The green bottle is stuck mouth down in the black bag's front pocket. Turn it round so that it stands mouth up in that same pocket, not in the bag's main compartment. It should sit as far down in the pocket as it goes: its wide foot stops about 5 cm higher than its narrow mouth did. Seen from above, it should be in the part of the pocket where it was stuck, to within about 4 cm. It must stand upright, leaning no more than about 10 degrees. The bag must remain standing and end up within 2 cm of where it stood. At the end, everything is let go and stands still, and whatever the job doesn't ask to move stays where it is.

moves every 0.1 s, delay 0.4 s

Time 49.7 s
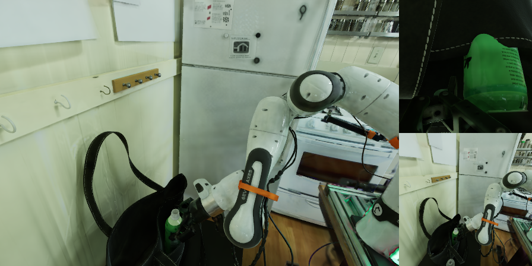C527 R481658365429570497505501400083e578535387

R511491499500500498500
R519485499500500496500
R525479499500500495500
R529475500500500494500
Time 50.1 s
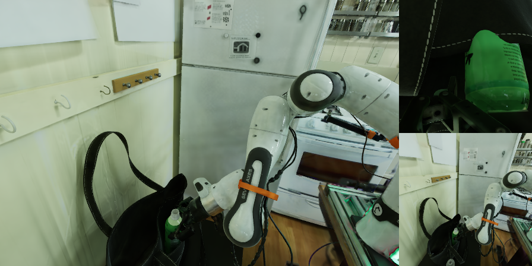C527 R481657365428569497505501400083e578534387

R532470500500500493500
R533467500500500491500
R535460500500500489500
R535452500500500488500
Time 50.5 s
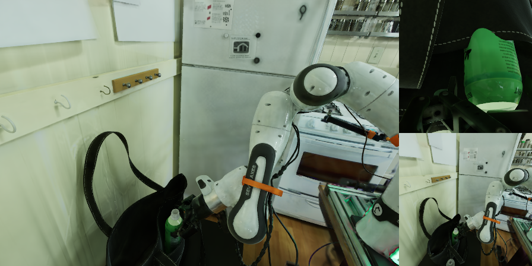C527 R484653365429570496505500400083e580529387

R536444500500500487500
R537439500501500487500
R529454500501501490500
R521470500501501493500
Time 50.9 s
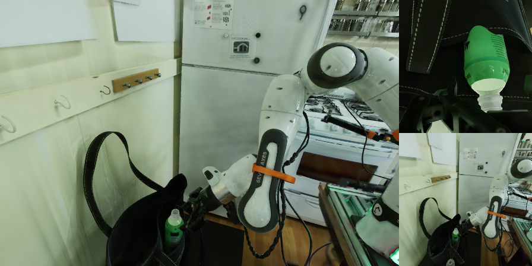C527 R491644365433575496505500400083e584516385

R514486499500501496500
R507497498
R502501498
hold
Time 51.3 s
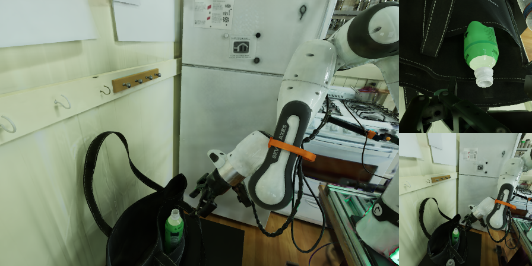C527 R499629366441581497506500400083e593497379

R497499499
R496498499
R495497499
R495497500
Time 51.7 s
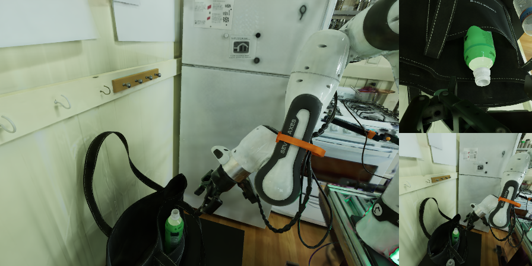C527 R502628366443582497505500400083e597492376

R496498500
R498499501
hold
hold
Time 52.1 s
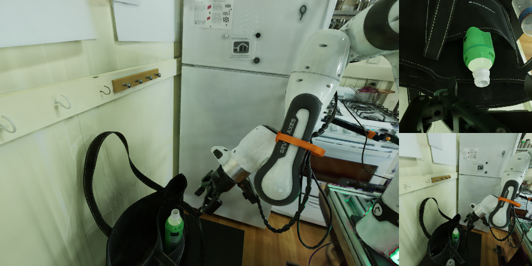C527 R502628365443582497504500400083e597492376

hold
hold
hold
hold
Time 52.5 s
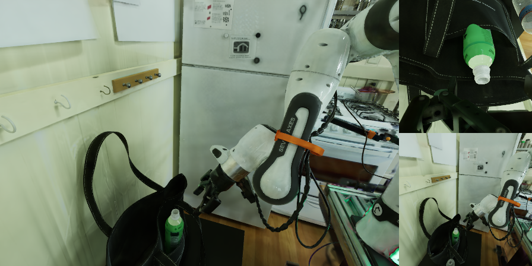C527 R501627366443582497504500400083e597492376

hold
hold
hold
hold
hold
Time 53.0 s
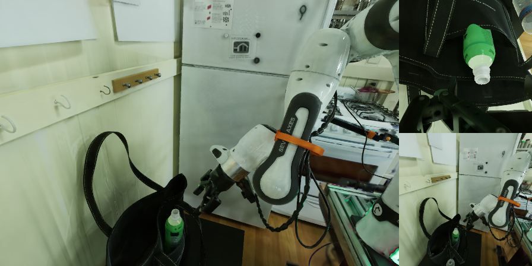C527 R501627366443582497505500400083e597492376

hold
hold
hold
hold
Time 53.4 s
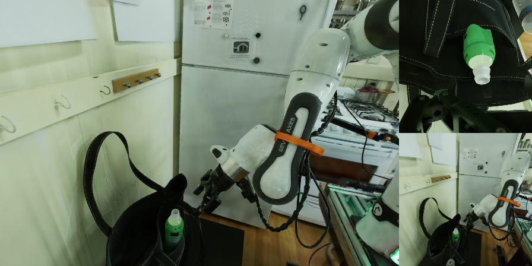C527 R501627366443582497505500400083e597492376

done
